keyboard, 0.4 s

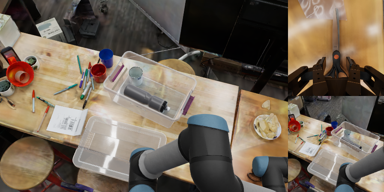R 577 1235 235, 0 100 0, -49 1 -87, 43. Camera 1270, 0 88 48, 100 0 0

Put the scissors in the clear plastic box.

> f8 x40
